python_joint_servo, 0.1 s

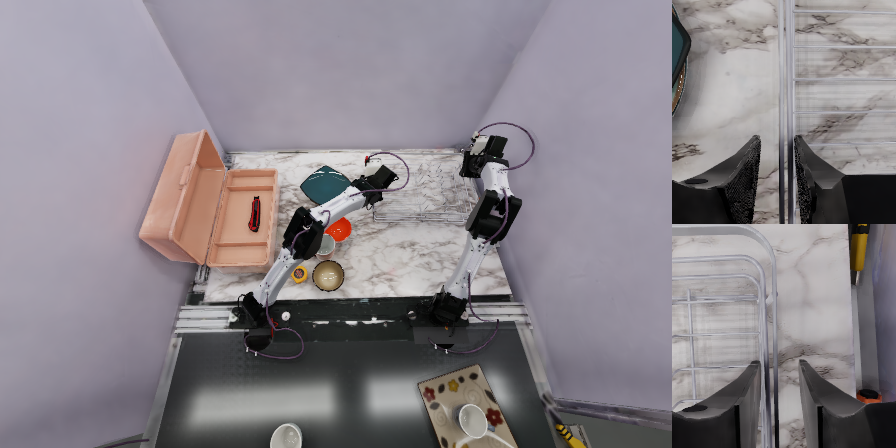R joints -22 133 117 -29 -13 -16, 562 -501 90, 71 -4 -71, -4 -100 1, 26. L joints -48 142 129 -37 -28 -37, 460 -100 83, 73 -9 -67, -4 -99 9, 25. Camera -167 41 950, 49 0 -87, -1 -100 0
right.servo_j([-0.392, 2.329, 2.036, -0.509, -0.235, -0.273])
right.gripper.move(0.026)
left.servo_j([-0.838, 2.472, 2.251, -0.650, -0.486, -0.653])
left.gripper.move(0.025)

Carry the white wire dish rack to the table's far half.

right.servo_j([-0.392, 2.337, 2.035, -0.531, -0.237, -0.258])
left.servo_j([-0.841, 2.482, 2.265, -0.658, -0.463, -0.666])
left.gripper.move(0.026)
